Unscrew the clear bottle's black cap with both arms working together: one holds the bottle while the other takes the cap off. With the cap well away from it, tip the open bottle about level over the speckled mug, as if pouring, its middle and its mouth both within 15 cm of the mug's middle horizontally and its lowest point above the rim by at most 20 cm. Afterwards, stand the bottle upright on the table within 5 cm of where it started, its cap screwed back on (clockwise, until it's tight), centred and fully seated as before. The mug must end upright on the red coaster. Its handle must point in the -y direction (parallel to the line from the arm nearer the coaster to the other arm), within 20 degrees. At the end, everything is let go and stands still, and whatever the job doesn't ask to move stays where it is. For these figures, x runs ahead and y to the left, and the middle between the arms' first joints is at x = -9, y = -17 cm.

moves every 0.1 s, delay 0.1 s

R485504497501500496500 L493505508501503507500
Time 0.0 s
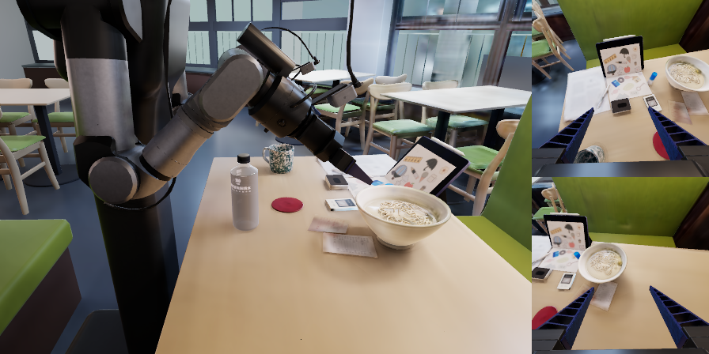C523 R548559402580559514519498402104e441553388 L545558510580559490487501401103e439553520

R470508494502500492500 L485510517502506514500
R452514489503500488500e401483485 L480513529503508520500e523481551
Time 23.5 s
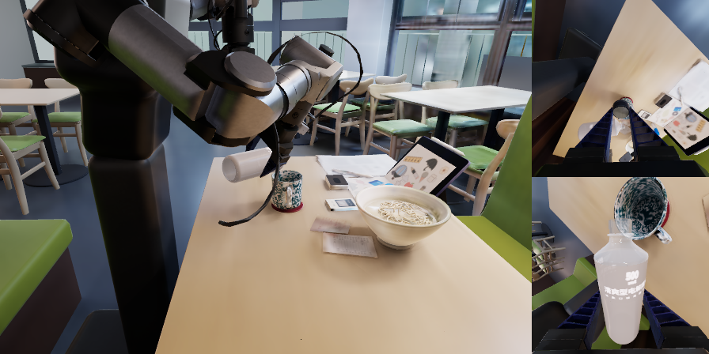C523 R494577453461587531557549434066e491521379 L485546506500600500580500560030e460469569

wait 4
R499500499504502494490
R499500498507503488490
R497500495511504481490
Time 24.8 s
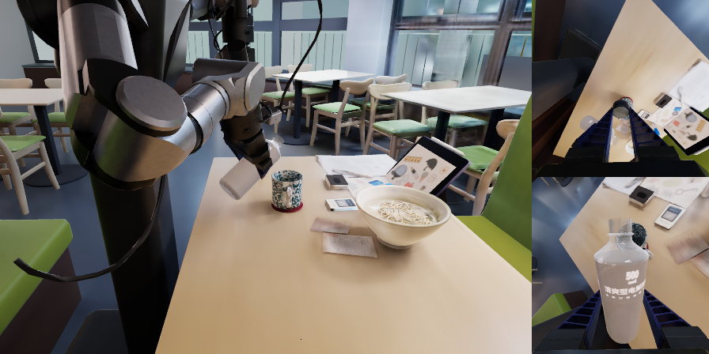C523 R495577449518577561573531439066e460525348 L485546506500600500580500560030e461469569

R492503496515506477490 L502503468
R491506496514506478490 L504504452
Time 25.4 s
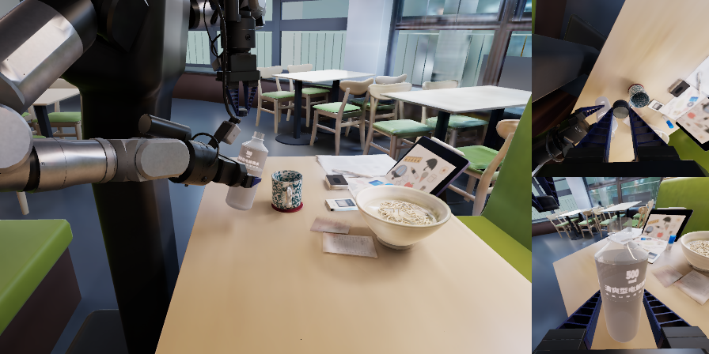C523 R493580448560526575577508436066e413528349 L486549473499600499580501560030e492480541

R497518494514507478490 L506506440
R498524495509505485490 L507510440
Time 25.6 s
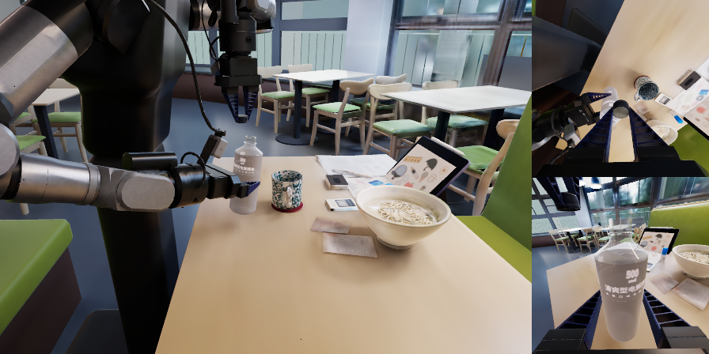C523 R493582447567507574574502433066e407532357 L487550460499600499580501560030e498482527

R498531497504502493490 L507513440
R500519500501500496490 L505520463
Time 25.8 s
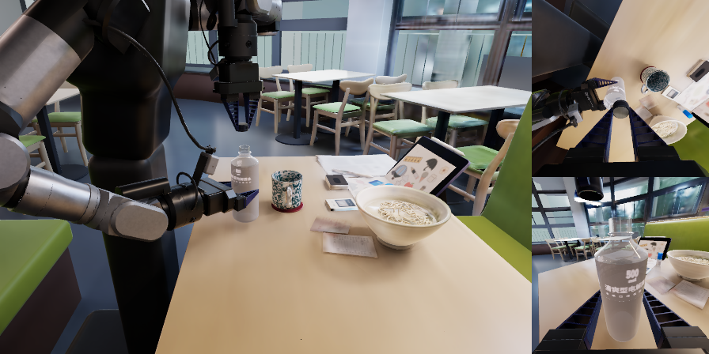C523 R492589446569501573573501431066e407537363 L488553448499600499580501559030e501483516

R500509501 L503525484
R500502501 L501522497
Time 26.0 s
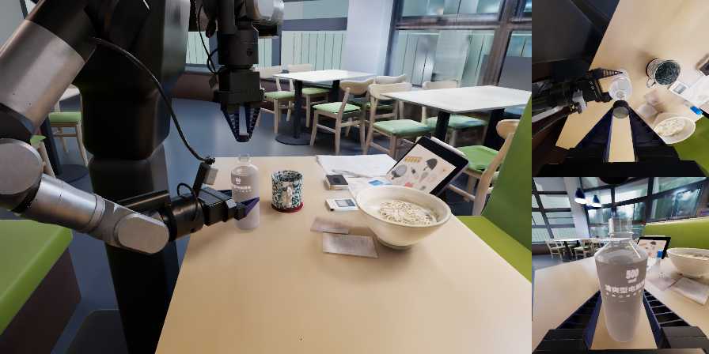C523 R492592446569501573573500431066e408538364 L489557444500600499580501559030e502485511

R500501502 L500516500
L501508501
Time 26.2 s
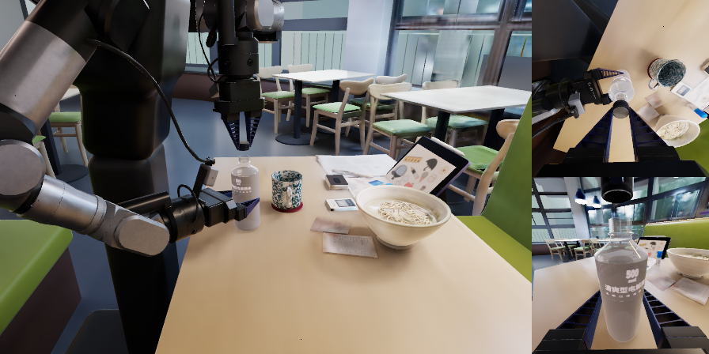C523 R493592446569500573573500431066e409539365 L489561443500600499580501560030e502487510

L500503501
hold
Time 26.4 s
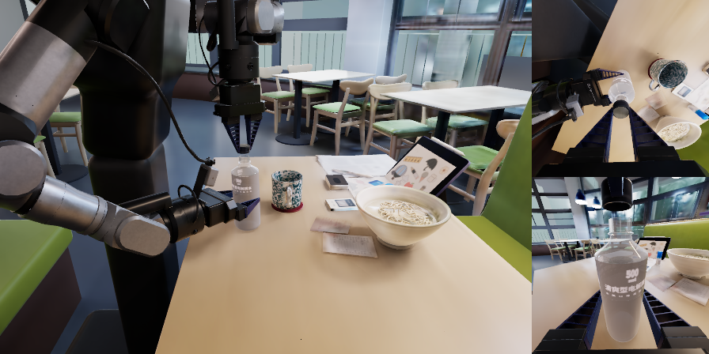C523 R493592446569500573573500431066e409539365 L489562444500600500580501560030e502488510

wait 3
L501504499501500498490
L501508499502500497490
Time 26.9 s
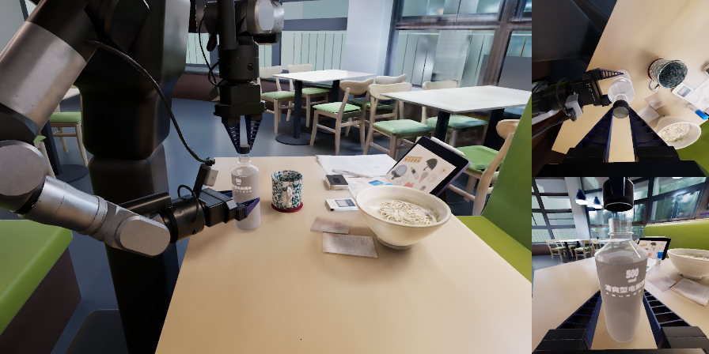C523 R493592446568500573573499432066e409539365 L489562443500600500580500560030e502488509

L500508500
L501507500
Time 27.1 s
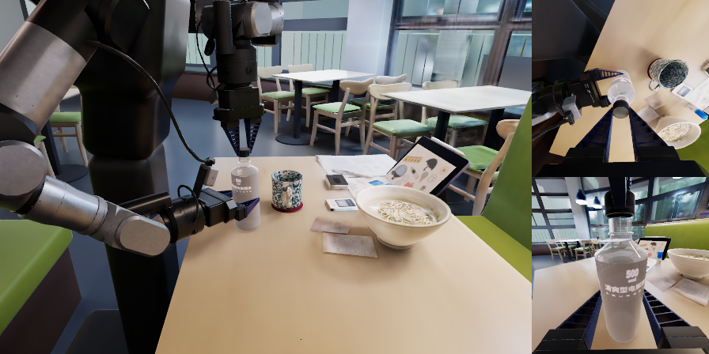C523 R493592446568500573573499432066e409539365 L489564443502600501580498560030e502489508

L501506500
L501505500500501500490
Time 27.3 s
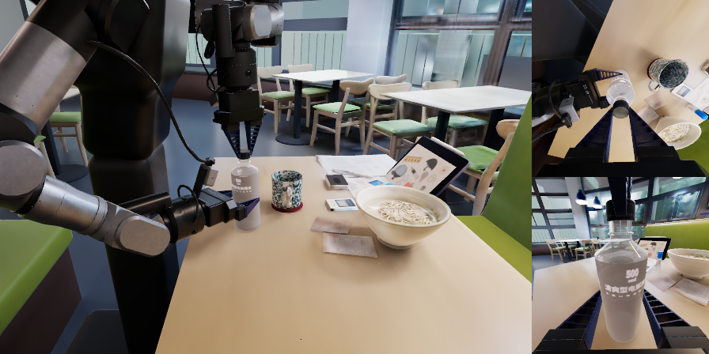C523 R493592446568500573573499432066e409539365 L489566443502600501580497560030e502489508

L500504500500507500490
L500504500500513500490e499509502
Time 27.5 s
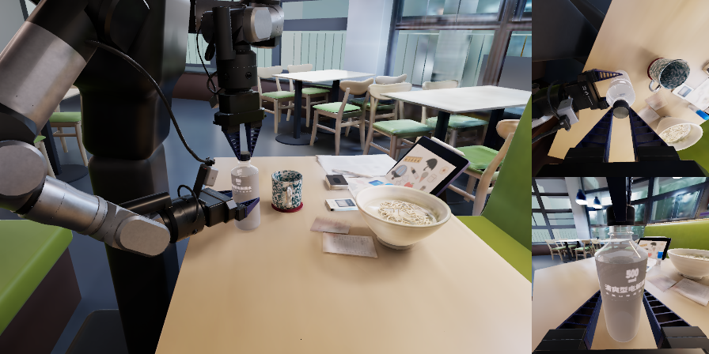C523 R493592446568500573573499432066e409539365 L490567443502600501582497557030e501490508

L501503500500526501490e499509503
L500502500501537501490
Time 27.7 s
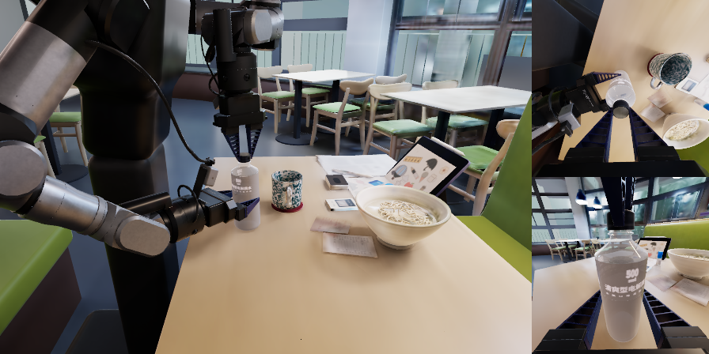C523 R493592446568500573573499432066e409539365 L489568443502600501592497538030e501492508

L501502500501542501490
L501501500501546500490
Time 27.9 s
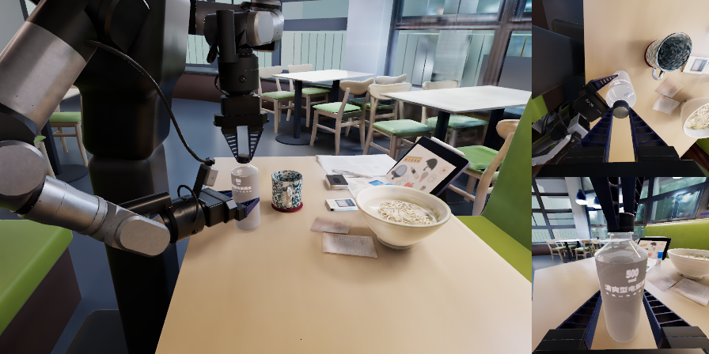C523 R493592446568500573573499432066e409539365 L489568443502600501600498506030e501492509

L501501500501545500490
L501501500501544501490e500505499
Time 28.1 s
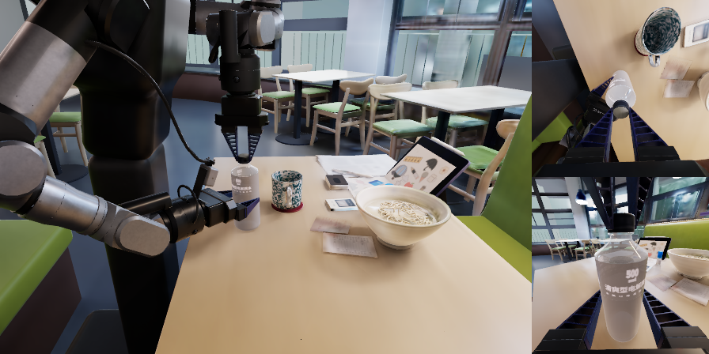C523 R493592446568500573573499432066e409539365 L489568443502600501598498479030e501492509

L501501500501539501490e499507499
L501501500501534500490
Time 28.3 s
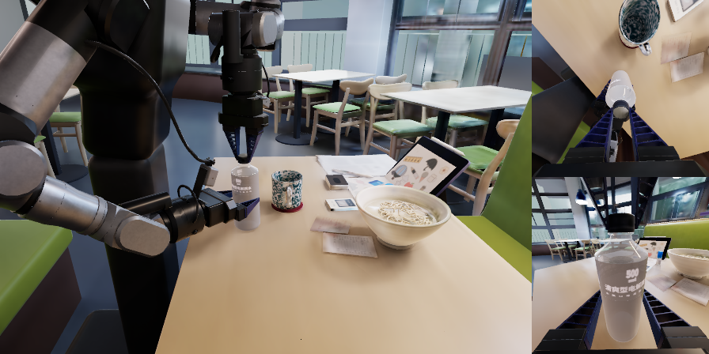C523 R493592446568500573573500432066e409539365 L489568443502600501586499448030e501492509

L501500500501528500490
L501500500501523500490
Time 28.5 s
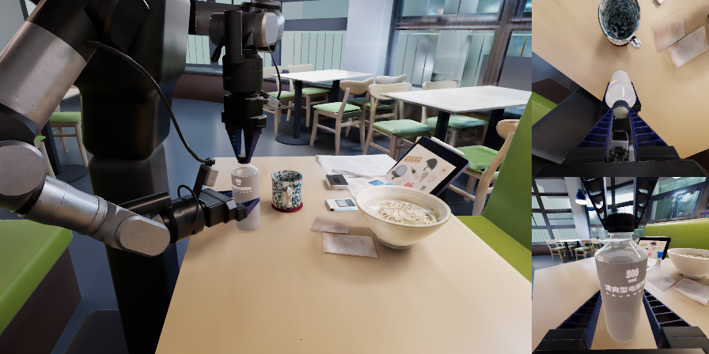C523 R493592446569500573573500431066e409539365 L489568443502600501570499429030e501492508

L500500500500500500490
L500500500500500500490
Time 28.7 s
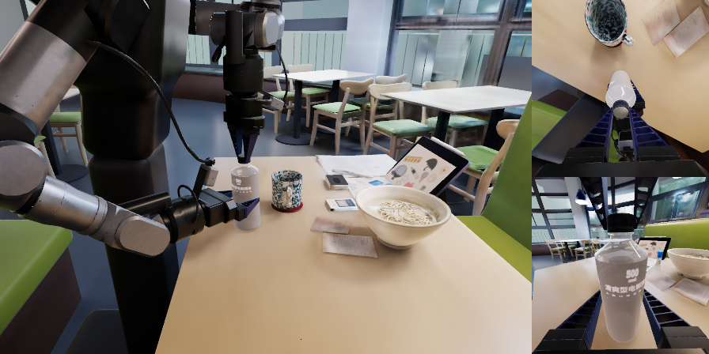C523 R493592446568500573573500432066e409539365 L489568443502600502565500424030e501492508

L500499500500507500490
hold
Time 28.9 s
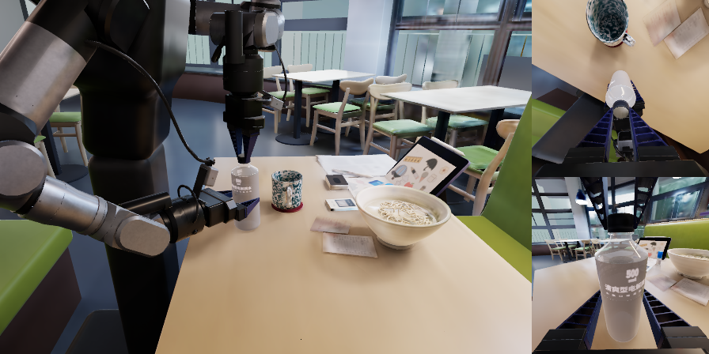C523 R493592446568500573573499432066e409539365 L489568443502600501560500420030e501492508

hold
hold
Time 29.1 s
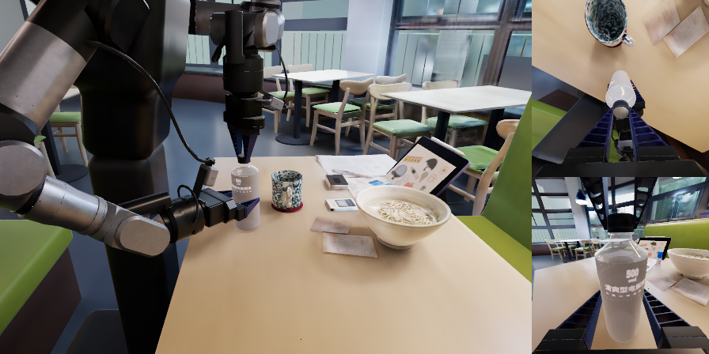C523 R493592446568500573573499432066e409539365 L489568443502600501560500420030e501492508

R499500499500500500538 L500499500500500500536
R499500499500500500538 L500499500500500500536
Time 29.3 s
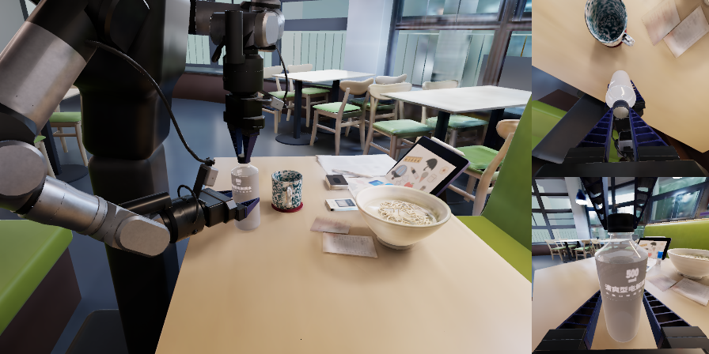C523 R492592447568500573573499432069e409539365 L489568443502600501560500420033e501492508

R499499498500500500531 L500494500500500500529
R500498497500500500511 L501490500500500500509
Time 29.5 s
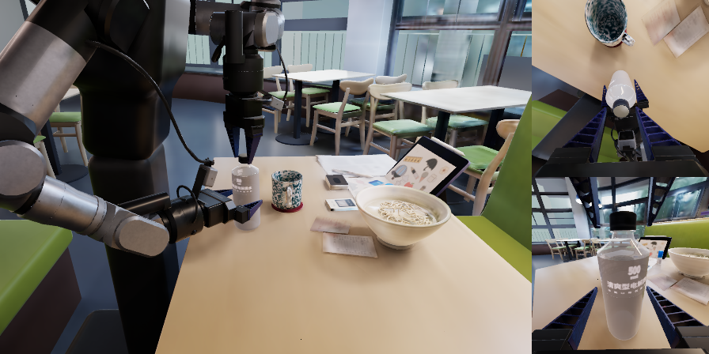C523 R492592446568500573573499432102e409539365 L489567443501600501560500420064e501491508

R490496488 L502480501
R481494478 L501471501
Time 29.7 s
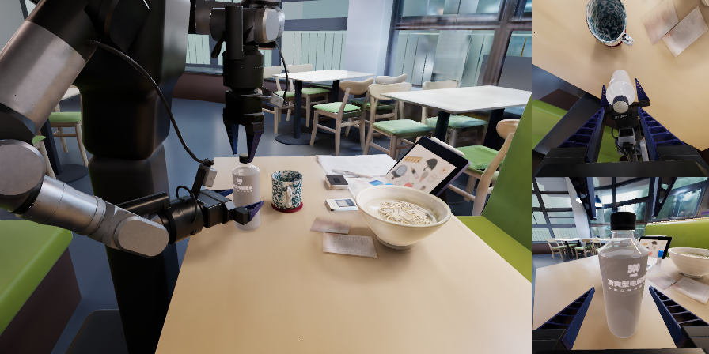C523 R490592445568500573573499432103e408537363 L489564443501600502560501420065e502489508

R476494472 L502471499
R477493471 L502475500
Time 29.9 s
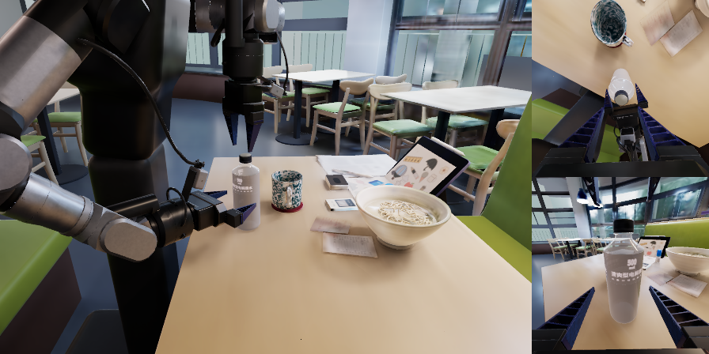C523 R485591439568501573573499432103e405534360 L489558443501600501560500420065e502486508

R483494478 L501483501
R490496486 L501489500e499484501
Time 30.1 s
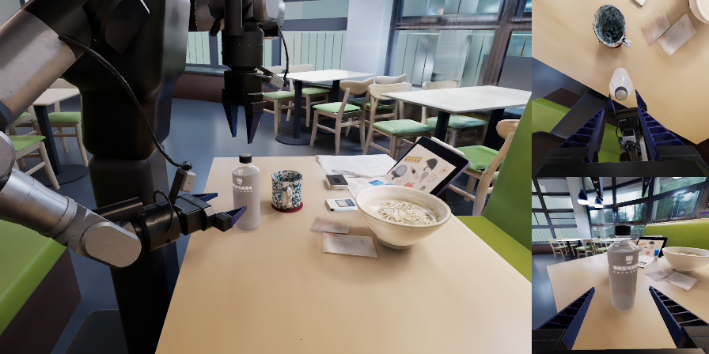C523 R481591435568501573573500432103e403531359 L489554443501600501560500420065e502484508

R497496493 L501495501e499487501
R500498496 L503498501
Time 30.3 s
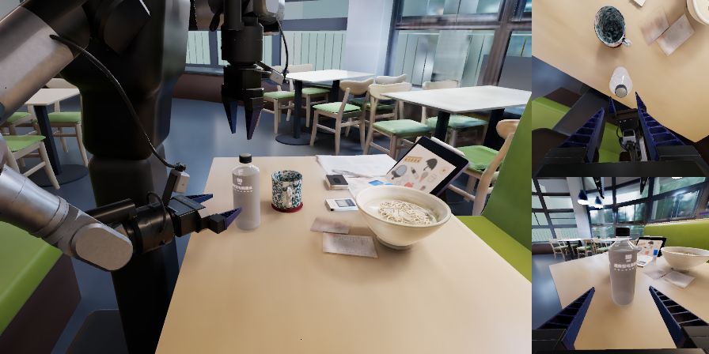C523 R479590433568501573573500432103e402530357 L489553443501600501560500420065e502482508

R502498498
R502498498
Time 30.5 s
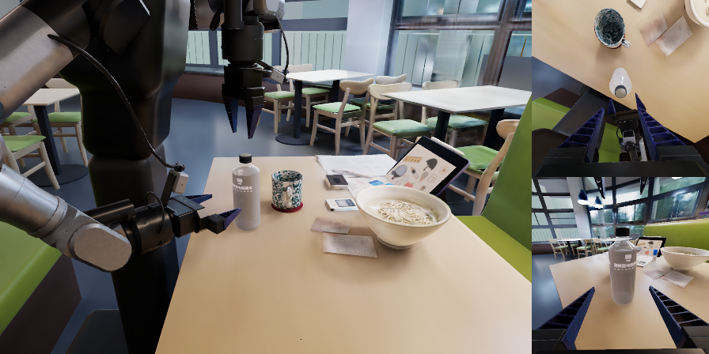C523 R479590433568501573573500432103e402530357 L489552443502600501560500420065e502481508

R502498499
R502498499
R501498499
R501498499
hold
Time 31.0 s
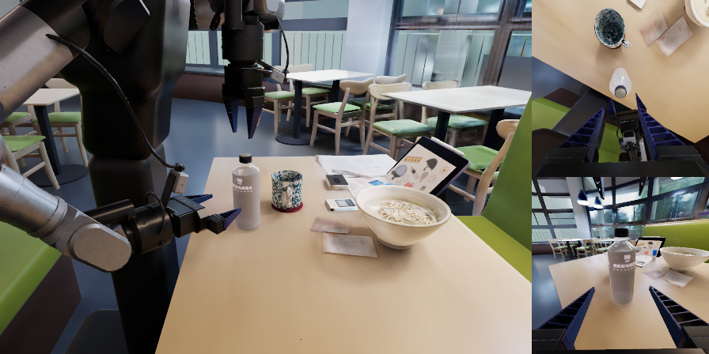C523 R479590433568500573573499432103e402530357 L489552443502600501560500420065e502481508

hold
hold
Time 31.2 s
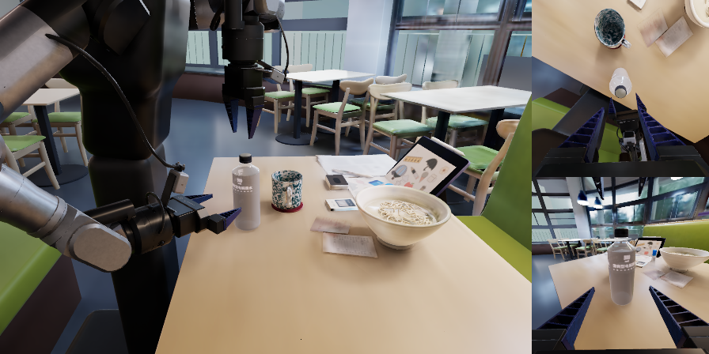C523 R479590433568500573573499432103e402529357 L489552443502600501560500420065e502481508

hold
hold
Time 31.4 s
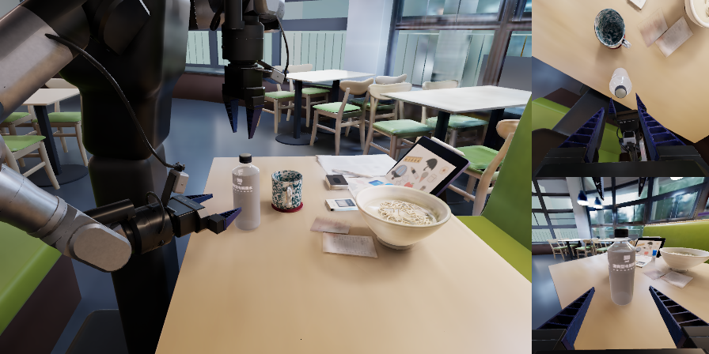C523 R479590433568500573573499432103e402529357 L489552443502600501560500420065e502481508

hold
hold
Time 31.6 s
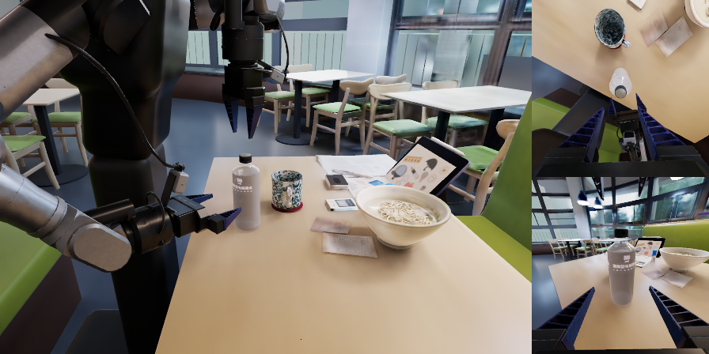C523 R479590433568500573573499432103e402529357 L489552443502600501560500420065e502481508

hold
hold
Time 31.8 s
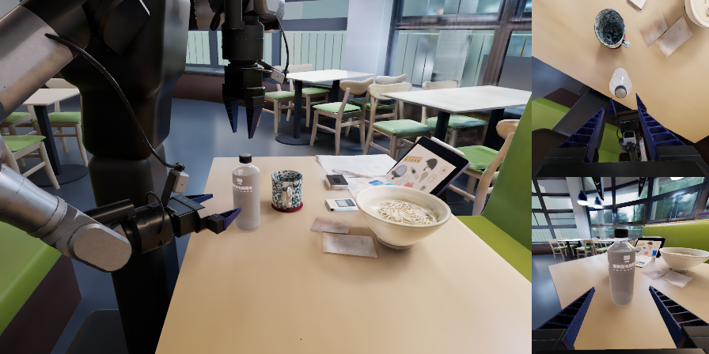C523 R479590433568500573573499432103e402529357 L489552443502600501560500420065e502481508

hold
hold
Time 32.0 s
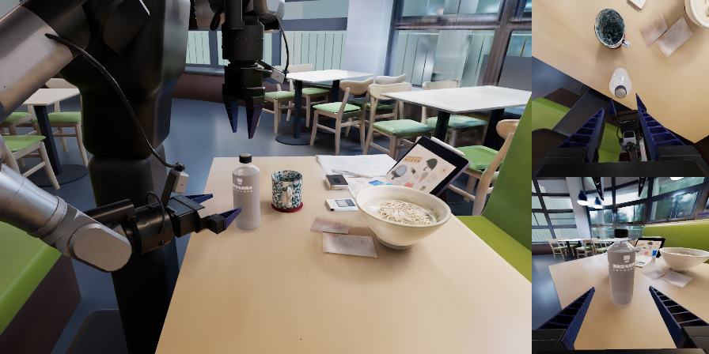C523 R479590433568500573573499432103e402529357 L489552443502600501560500420065e502481508

hold
hold
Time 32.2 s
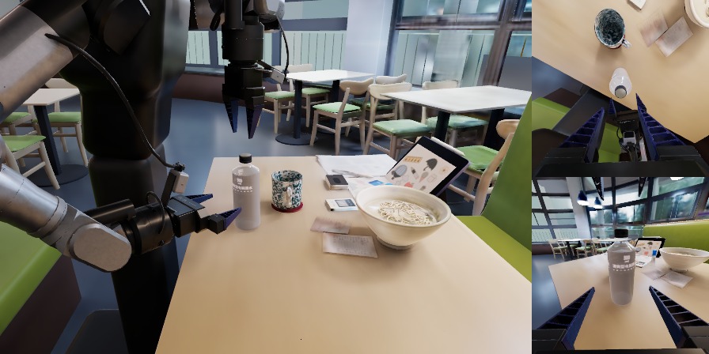C523 R479590433568500573573499432103e402529357 L489552443502600501560500420065e502481508

done
